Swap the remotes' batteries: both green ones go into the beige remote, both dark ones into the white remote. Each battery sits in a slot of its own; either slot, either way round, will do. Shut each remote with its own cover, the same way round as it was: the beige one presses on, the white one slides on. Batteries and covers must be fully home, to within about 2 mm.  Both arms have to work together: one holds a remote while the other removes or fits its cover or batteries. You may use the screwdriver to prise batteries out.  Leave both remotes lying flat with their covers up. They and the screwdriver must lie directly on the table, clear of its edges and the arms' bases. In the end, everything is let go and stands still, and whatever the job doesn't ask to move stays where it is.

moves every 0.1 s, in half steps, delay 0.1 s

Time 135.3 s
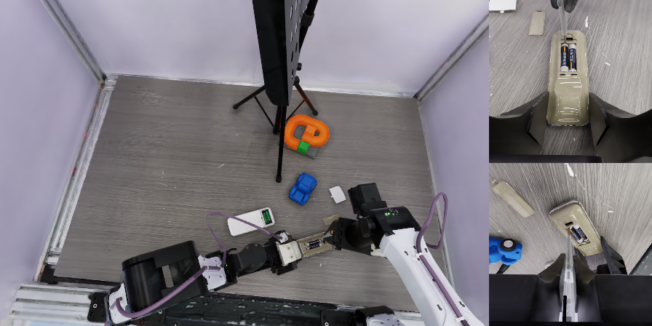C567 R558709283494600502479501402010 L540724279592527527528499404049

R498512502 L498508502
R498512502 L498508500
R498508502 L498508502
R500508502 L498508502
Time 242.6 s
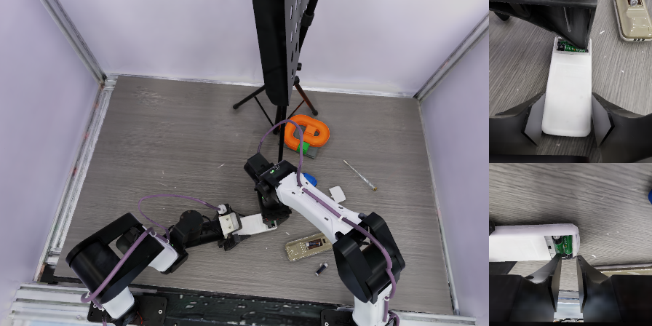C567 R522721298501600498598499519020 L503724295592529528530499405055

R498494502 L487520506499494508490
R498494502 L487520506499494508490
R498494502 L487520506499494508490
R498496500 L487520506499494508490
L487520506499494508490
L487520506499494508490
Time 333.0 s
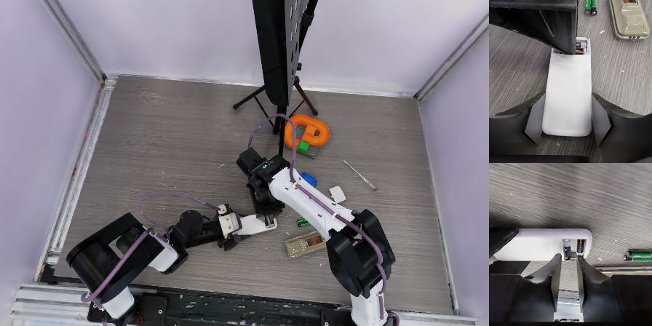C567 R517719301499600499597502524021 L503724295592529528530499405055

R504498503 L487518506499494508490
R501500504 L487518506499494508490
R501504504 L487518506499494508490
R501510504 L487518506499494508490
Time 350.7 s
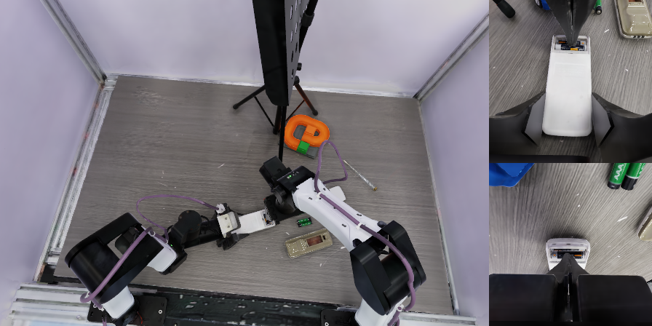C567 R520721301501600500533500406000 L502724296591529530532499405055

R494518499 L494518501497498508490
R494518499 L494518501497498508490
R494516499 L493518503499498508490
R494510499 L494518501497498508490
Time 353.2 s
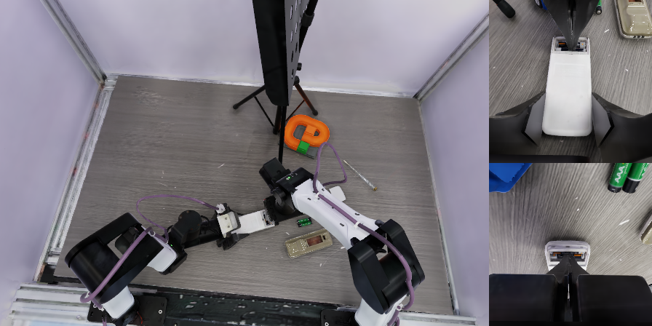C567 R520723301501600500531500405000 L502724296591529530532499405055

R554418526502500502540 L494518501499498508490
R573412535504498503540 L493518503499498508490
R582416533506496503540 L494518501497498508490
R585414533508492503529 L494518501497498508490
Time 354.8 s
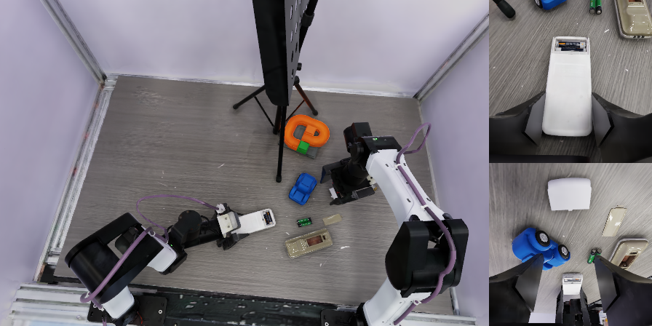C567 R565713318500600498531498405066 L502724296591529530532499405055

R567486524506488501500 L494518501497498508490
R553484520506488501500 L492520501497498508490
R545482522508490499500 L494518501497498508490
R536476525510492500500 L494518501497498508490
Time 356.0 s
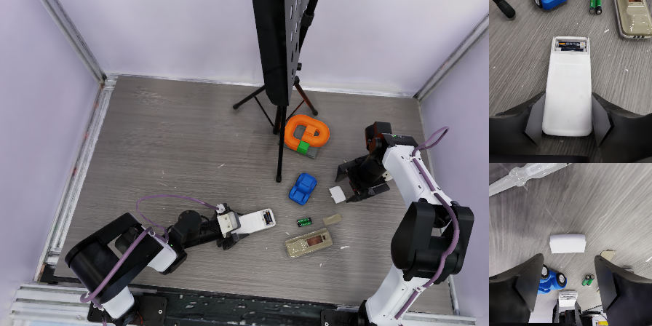C567 R577719322500600497535497406066 L502724296591529530532499405055

R515480505506496499500 L494518501499498508490
R514478502504496499500 L493518503497498508490
R514478502506496499500 L494518501497498508490
R514478502 L494518501497498508490
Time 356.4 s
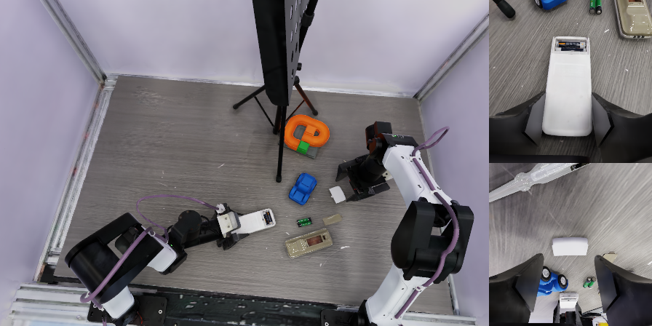C567 R577720322500600498535498406066 L502724296591529530532499405055

R514478502 L492520501497498508490
R512478502 L494518501497498508490
R506478503 L494518501499498508490
R501478504 L494518501497498508490
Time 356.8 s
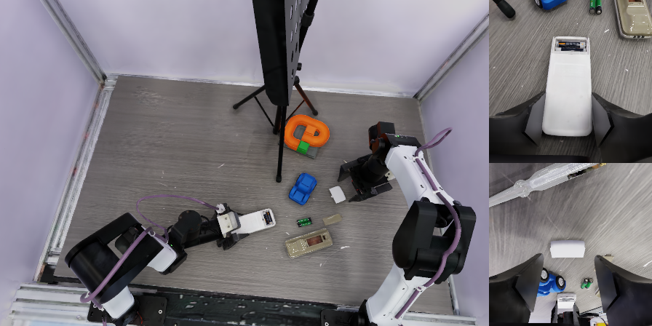C567 R579720322500600498536498407066 L502724296591529530532499405055

R499480504 L494518501497498508490
R499482504 L494518501497498508490
R499488504 L494518501499498508490
R500496502 L494518501497498508490
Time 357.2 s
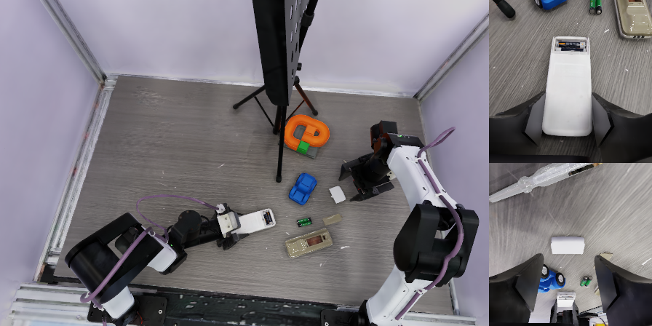C567 R579718322500600500537500407066 L502724296591529530532499405055

R499498504 L493518503497498508490
L494518501497498508490
L494518501497498508490
L492520501497498508490
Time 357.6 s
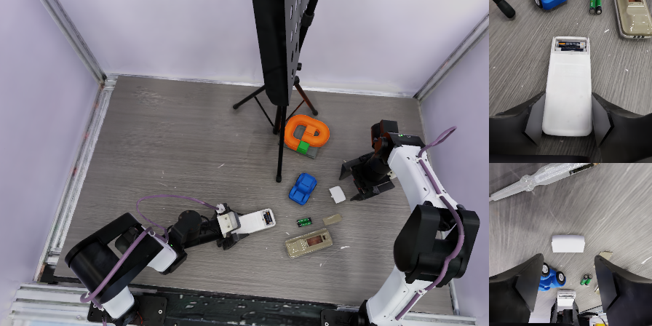C567 R579717322500600500537500407066 L502724296591529530532499405055

L494518501497498508490
L494518501497498508490
R500504500 L494518501497498508490
L494518501497498508490
L494518501497498508490
L494518501497498508490
R500516500 L494518501497498508490
R500530500 L494518501497498508490
R502530500 L494518501499498508490
R500540498498502500500 L494518501497498508490
R501546494 L494518501497498508490
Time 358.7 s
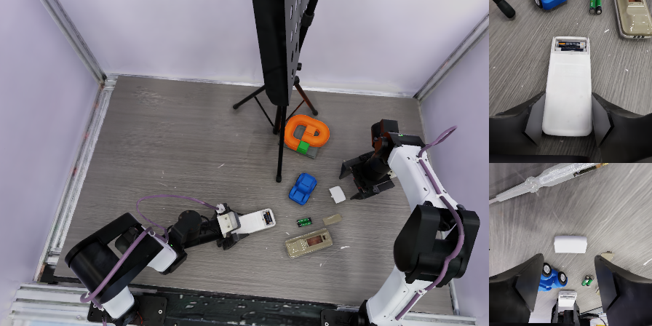C567 R580717323500600502537502407066 L502724296591529530532499405055

R500552490494502501500 L494518501497498508490
R500550490494502501500 L494518501497498508490
R500546490494502501500 L494518501497498508490
R500540490492502501500 L494518501499498508490
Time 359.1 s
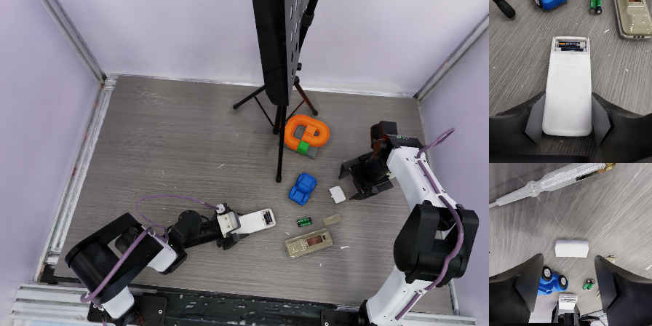C567 R580719324500600503537503407066 L502724296591529530532499405055

R500540488492502501500 L494518501497498508490
R500544488492502501500 L493518503497498508490
R500546488492502501500 L494518501497498508490
R500548486492502501500 L494518501497498508490
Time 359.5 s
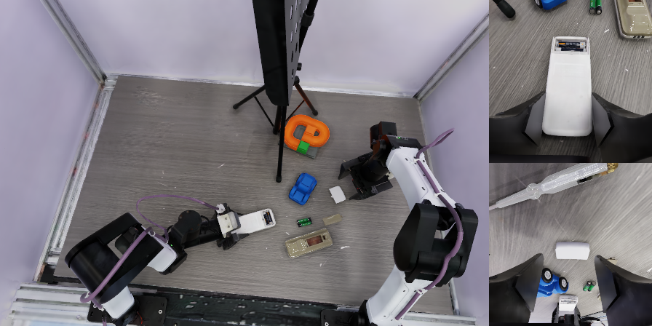C567 R580720324500600503537503407066 L502724296591529530532499405055

R499550484492502501500 L492520501497498508490
R501550484492502501500 L494518501497498508490
R500546486492502501500 L494518501497498508490
R500540488492502501500 L494518501497498508490
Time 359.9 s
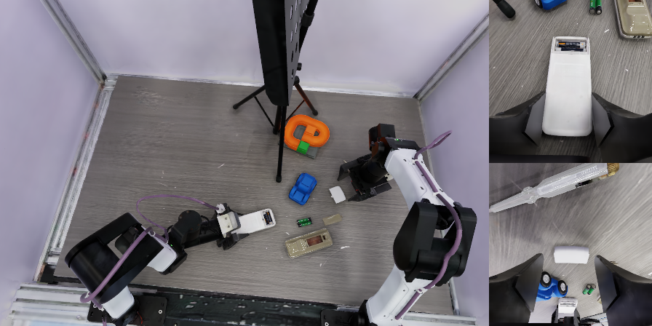C567 R580722323500600503537503407066 L502724296591529530532499405055

R500538488492502501500 L493518503499498508490
R500536486492502501500 L494518501497498508490
R500536486492502501500 L494518501497498508490
R500536486492502501500 L494518501497498508490
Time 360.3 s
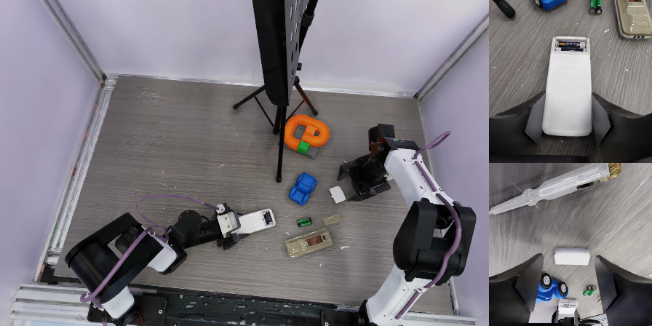C567 R580722324500600503537503407066 L502724296591529530532499405055

R500532486492502501500 L494518501497498508490
R499520492 L494518501497498508490
R500506498 L494518501497498508490
R501506496 L494518501497498508490
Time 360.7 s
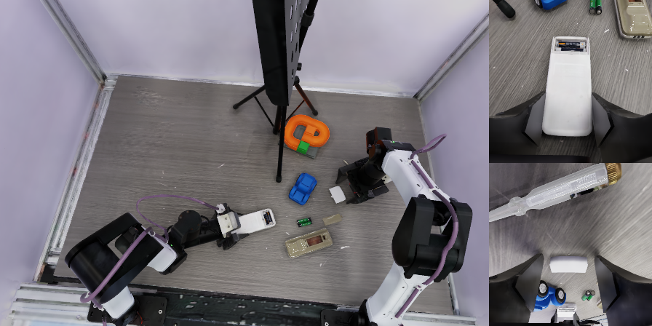C567 R579726322500600500536500407066 L502724296591529530532499405055

R501506496 L494518501497498508490
R501504496 L494518501497498508490
R501506496 L494518501499498508490
R501504496 L494518501497498508490
R501504496 L494518501497498508490
R501504496 L494518501497498508490
R501504496 L494518501497498508490
R501504496 L494518501499498508490
R500502498 L494518501497498508490
R500500498500500500500 L494518501497498508490
R502500500 L494518501497498508490
R502500500 L494518501497498508490
R500500498500500500467 L494518501499498508490
R502500498500500500467 L494518501499498508490
R502500498500500500475 L494518501497498508490
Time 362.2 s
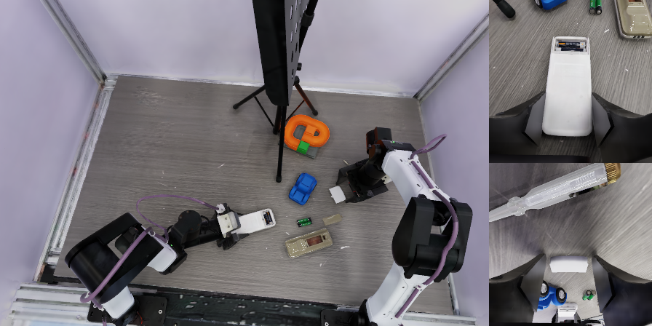C567 R579726322499600500535500406052 L502724296591529530532499405055

R502500500500500500488 L494518501497498508490
R502500500500500500488 L494518501497498508490
R502500500500500500488 L494518501497498508490
L494518501497498508490
L494518501497498508490
L494518501497498508490
L494518501497498508490
L494518501499498508490
L494518501497498508490
L494518501497498508490
L494518501497498508490
L494518501497498508490
L494518501497498508490
L494518501497498508490
L494518501499498508490
L494518501499498508490
R500494500 L494518501497498508490
R500488500 L494518501497498508490
R500472500 L494518501497498508490
R502456502 L494518501499498508490
R488440498 L494518501497498508490
R472422497502500502490 L494518501497498508490
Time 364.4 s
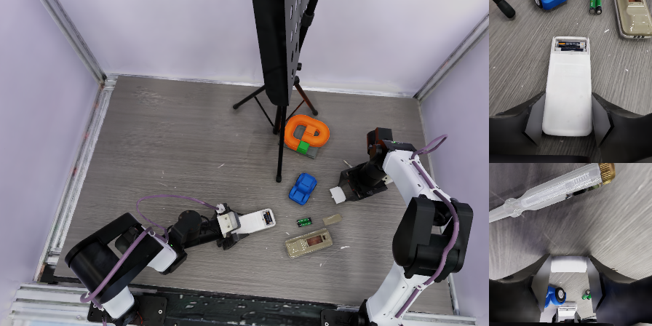C567 R580726322499600499535499406046 L502724296591529530532499405055

R443416490504500503490 L494518501497498508490
R422412484505504505490 L494518501499498508490
R416414483509502506490 L494518501499498508490
R408420480509504506490 L494518501497498508490
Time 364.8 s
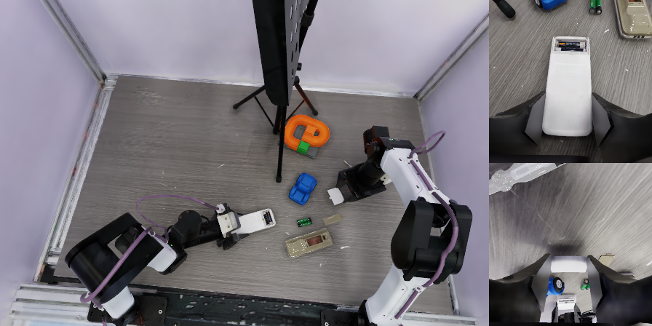C567 R575721320499600496534496406046 L502724296591529530532499405055

R406436469507506507490 L494518501497498508490
R407448463503508509490 L494518501497498508490
R398456459500508510490 L494518501497498508490
R397456461502508511490 L494518501499498508490
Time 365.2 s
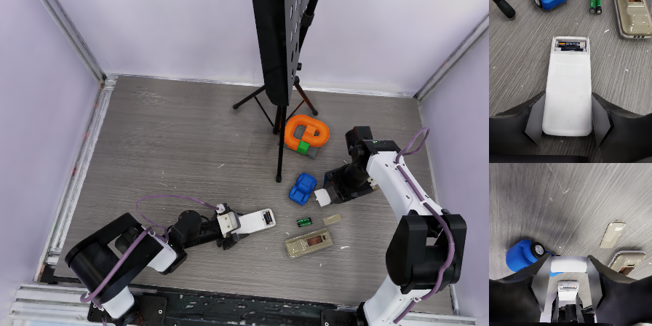C567 R564717316500600497534498406046 L502724296591529530532499405055

R403458464504510511490 L494518501499498508490
R401460462504510511490 L494518501497498508490
R399464464504510511490 L494518501497498508490
R402466468506510511490 L494518501497498508490
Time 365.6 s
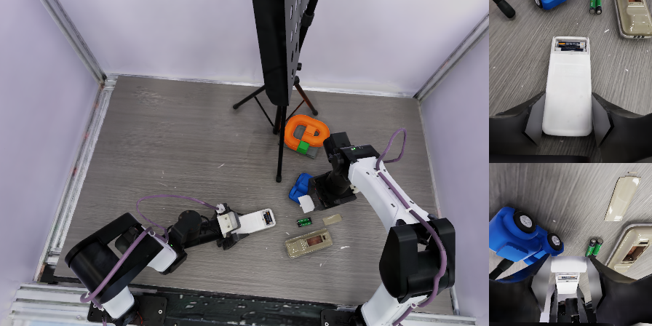C567 R551716311499600496532496405046 L502724296591529530532499405055

R400474470506508511490 L494518501497498508490
R407478475508510514490 L494518501497498508490
R414478479508510514490 L494518501497498508490
R435474486508508514490 L494518501497498508490
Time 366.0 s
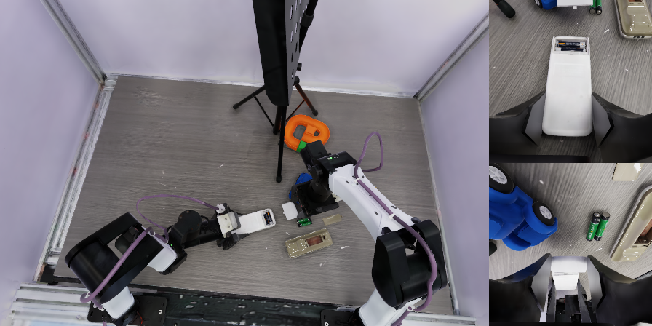C567 R539718306498600494530495405046 L502724296591529530532499405055

R445474492508508514490 L494518501497498508490
R450478493508506512490 L494518501497498508490
R449482489506504511490 L494518501499498508490
R450482487506502511490 L494518501497498508490
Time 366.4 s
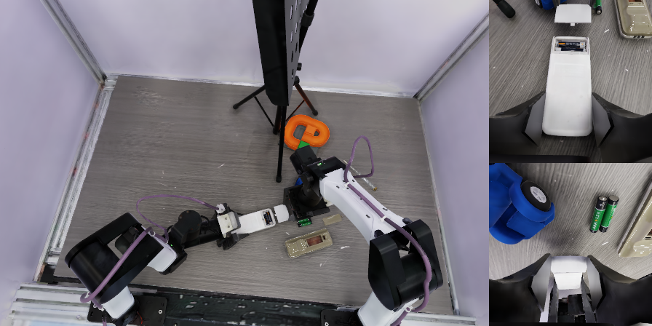C567 R534720304497600495527496404046 L502724296591529530532499405055

R455480490506502511490 L494518501497498508490
R463484493504502511490 L494518501497498508490
R467486494504502511490 L494518501499498508490
R468488494504502511490 L494518501497498508490
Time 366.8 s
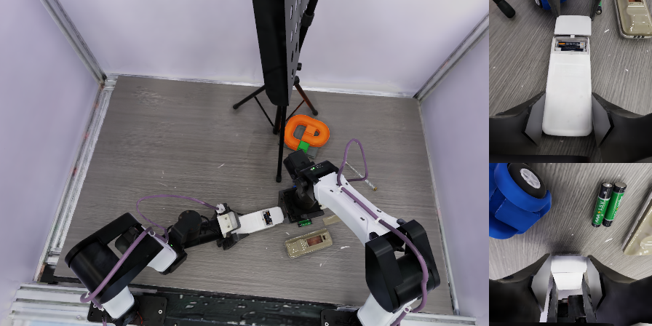C567 R531721303496600496526498404046 L502724296591529530532499405055

R469494490502500511490 L493518503497498508490
R471490491502500511490 L494518501497498508490
R473486493502500511490 L494518501497498508490
R475482493501498508490 L492520501497498508490
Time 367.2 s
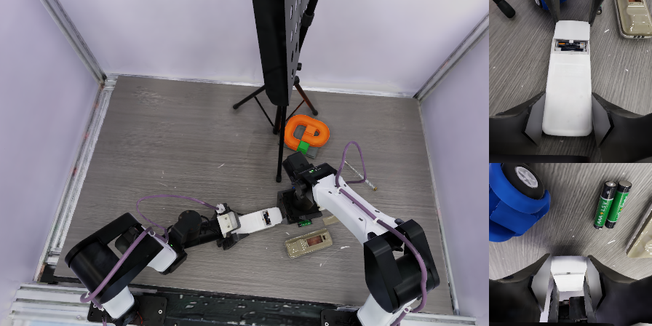C567 R530722303495600497525498403046 L502724296591529530532499405055

R477482494501498508490 L494518501499498508490
R477482492501498508490 L494518501497498508490
R477482492501498508490 L494518501497498508490
R479482492501498506490 L494518501497498508490
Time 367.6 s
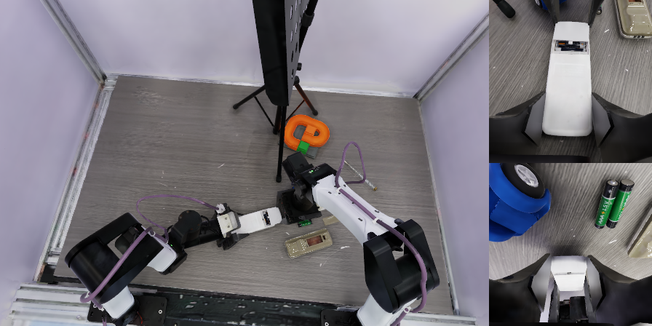C567 R529722303495600497525499403046 L502724296591529530532499405055

R485484495 L494518501497498508490
R492484499 L493518503499498508490
R498484502 L494518501497498508490
R499486504 L494518501497498508490
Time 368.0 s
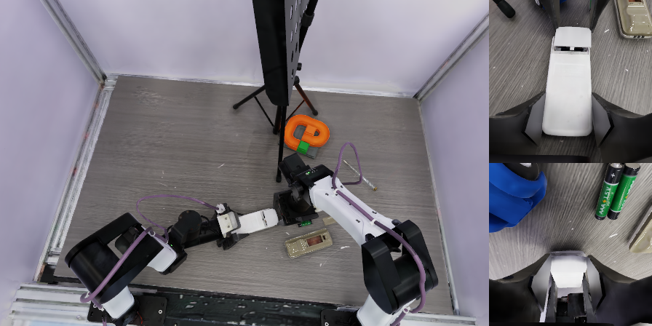C567 R527722302493600497526499404046 L502724296591529530532499405055

R501488504 L494518501497498508490
R502492502 L494518501497498508490
R502496502 L494518501497498508490
R501498504 L494518501497498508490
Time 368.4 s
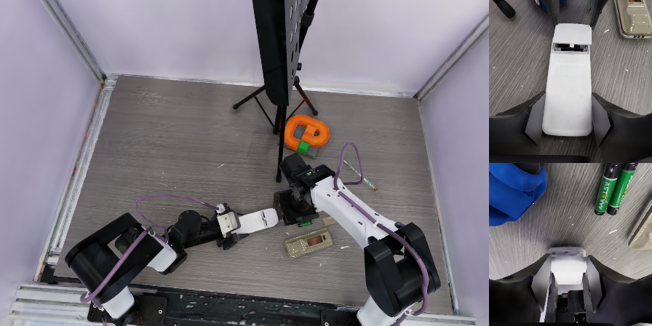C567 R527721302492600497526500403046 L502724296591529530532499405055

R501498504 L494518501497498508490
R499498504 L494518501497498508490
R499498506 L494518501499498508490
R499498504 L494518501497498508490
L494518501497498508490
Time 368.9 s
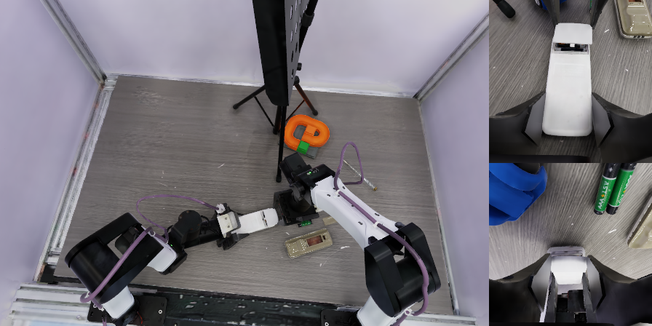C567 R527720302492600497526500403046 L502724296591529530532499405055

L494518501497498508490
L494518501497498508490
R504504503 L494518501497498508490
R507508505 L494518501497498508490
R507510507500496500490 L494518501497498508490
R507512507500494500490 L494518501497498508490
R507516507500494500490 L494518501497498508490
R503518507500494500490 L494518501497498508490
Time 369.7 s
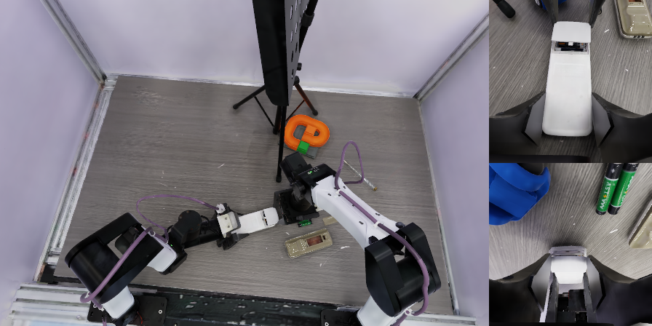C567 R527720303492600498526500403046 L502724296591529530532499405055

R501520506 L494518501497498508490
R501522506 L494518501497498508490
R501522504 L494518501497498508490
R501522504 L494518501497498508490
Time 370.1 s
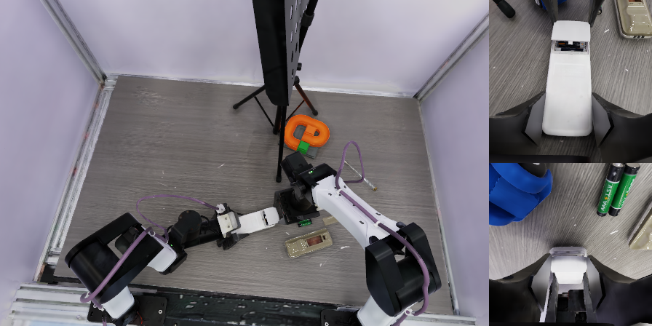C567 R527720303492600498527500404046 L502724296591529530532499405055

R502522502 L494518501497498508490
R502522502 L494518501497498508490
R504522503 L494518501497498508490
R504522501 L494518501499498508490
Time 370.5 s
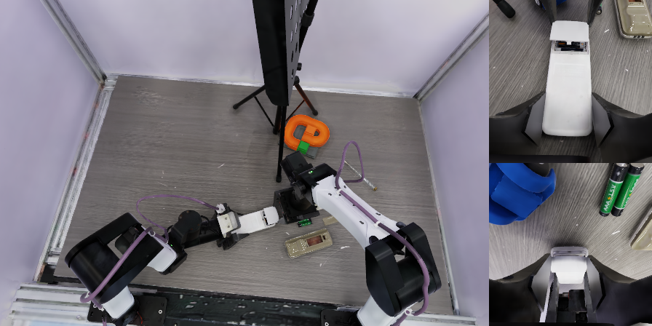C567 R527720303491600499527501404046 L502724296591529530532499405055

R504520499 L494518501497498508490
R503512496 L494518501497498508490
R501506494 L494518501497498508490
R503504494 L494518501499498508490
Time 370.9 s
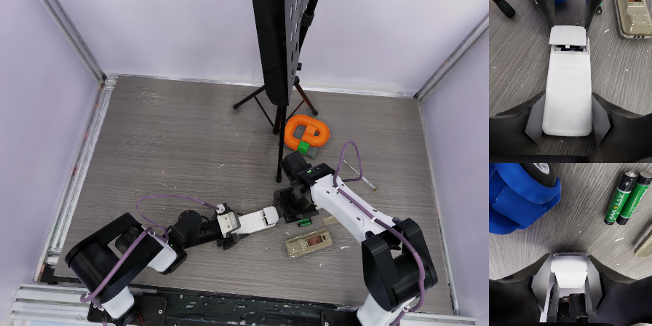C567 R527723304491600499529501404046 L502724296591529530532499405055

R503504494 L494518501497498508490
R503504492 L494518501497498508490
R503502494 L494518501497498508490
R503502494 L494518501497498508490
R503502494 L494518501497498508490
R503502494 L494518501497498508490
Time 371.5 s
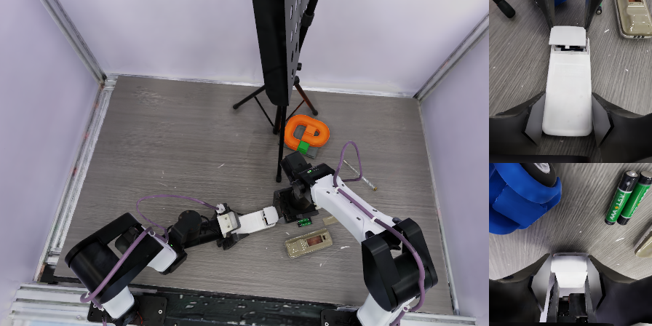C567 R527723304491600498529501404046 L502724296591529530532499405055

R503502494 L494518501497498508490
R503502494 L494518501497498508490
R501504494502500500490 L494518501497498508490
R497504493508498501490 L494518501497498508490
R499506494508498501490 L494518501497498508490
R502506498 L494518501499498508490
R502506498 L494518501499498508490
R502506498 L494518501497498508490
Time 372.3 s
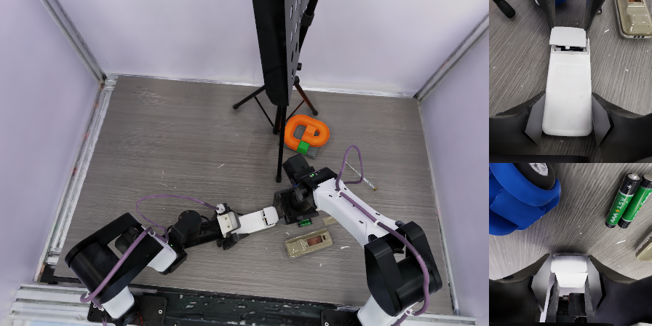C567 R527723304488599501528505404046 L502724296591529530532499405055

R503506494 L494518501497498508490
R503506492 L494518501497498508490
R503506492 L494518501497498508490
R504504491 L494518501499498508490
R504504491 L494518501499498508490
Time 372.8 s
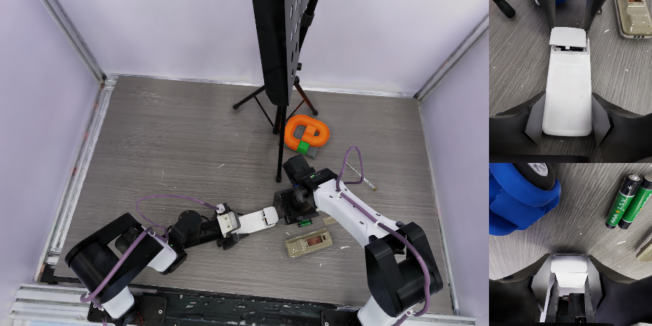C567 R527723304488599502528506404046 L502724296591529530532499405055

R504504491 L494518501497498508490
R504504491 L494518501497498508490
R504504491 L494518501497498508490
R504504491 L494518501497498508490
R504504491497500493490 L494518501497498508490
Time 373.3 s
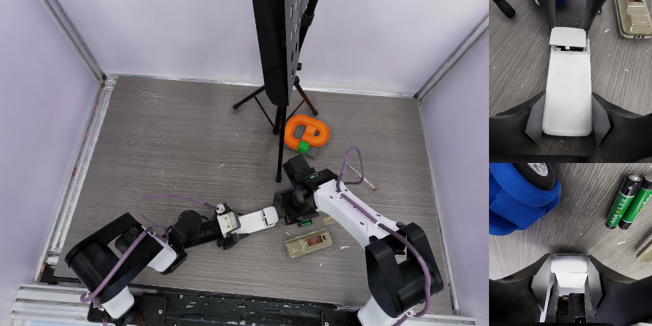C567 R527723304488599503528506404046 L502724296591529530532499405055

R505504493497500495490 L494518501497498508490
R505504493 L494518501497498508490
R505504493 L494518501497498508490
R505504493 L494518501497498508490
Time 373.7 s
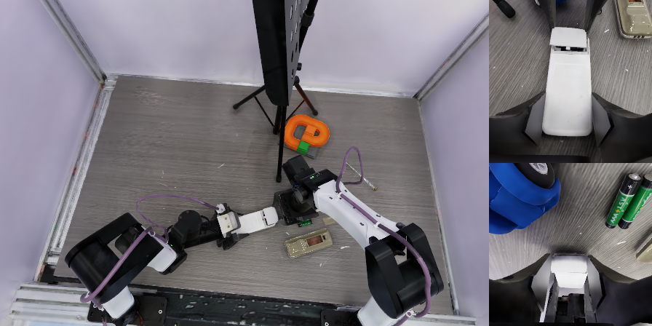C567 R527723304488599503529506404046 L502724296591529530532499405055

R505504493 L494518501497498508490
R505504493 L494518501497498508490
R505504493 L494518501499498508490
R505504495 L494518501497498508490
R505504495 L494518501497498508490
R505504495 L494518501497498508490
R507504495 L494518501497498508490
R511502496 L494518501497498508490
R511502494 L494518501497498508490
R512504492497500495490 L494518501499498508490
R512504492 L494518501499498508490
R512502492 L494518501497498508490
R512504492 L494518501497498508490
R511504494 L494518501497498508490
R511504494 L494518501499498508490
R511502494 L494518501497498508490
R511502494 L493518503497498508490
R511502494 L494518501497498508490
R511502496 L494518501497498508490
R511502496 L492520501497498508490
R511502496 L494518501497498508490
R511502496 L494518501499498508490
R511502496 L494518501497498508490
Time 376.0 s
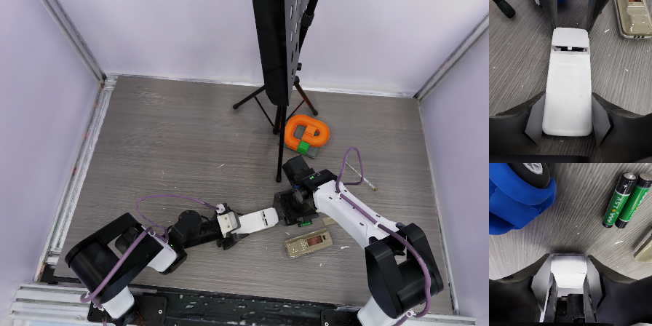C567 R528724303490599502528505404046 L502724296591529530532499405055

L491518503499496508490
L491518503499496508490
L491518503497496508490
L491518503497496508490
R496500497496498501490 L491518503497496508490
R491502496494498499490 L491518503499496508490
R491502496492498499490 L491518503497496508490
R492502497490498498490 L491518503497496508490
R492502497492498501490 L491518503497496508490
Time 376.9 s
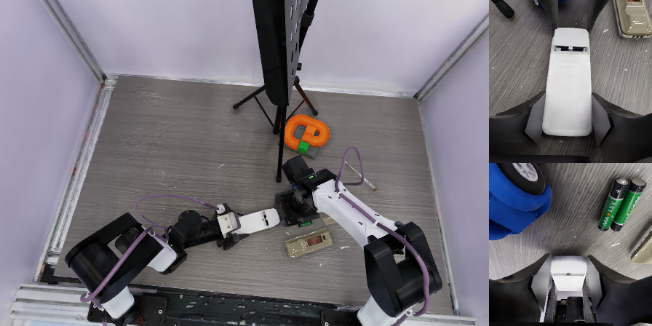C567 R528724303491600500528503404046 L502724296591529530532499405055

R492502497 L491518503499496508490
R492502497 L491518503497496508490
R492502497 L491518503497496508490
R492502497 L491518503497496508490
